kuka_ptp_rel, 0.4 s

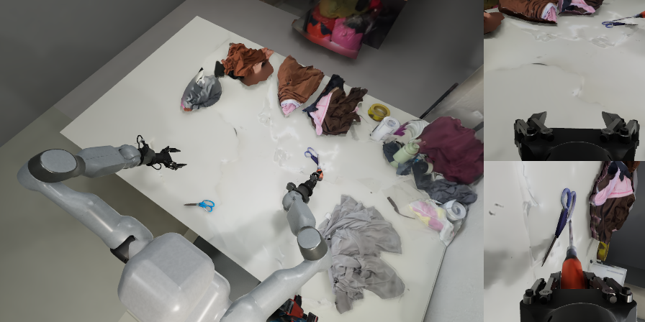R joints 28 69 -111 66 50 -36 22, 806 -217 90, 89 -16 -43, 45 14 88, 35. L joints 66 43 12 -114 -101 -15 21, 418 412 220, 66 -34 -67, -47 -89 0, 88. Camera 120 -162 1367, 36 25 -90, 57 -82 0

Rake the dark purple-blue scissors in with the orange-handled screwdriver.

R: PTP_REL {A1 1.38, A2 0.25, A3 -2.09, A4 2.80, A5 3.18, A6 -0.36, A7 2.81}
R: GRIP(0.0)
L: GRIP(89.4)
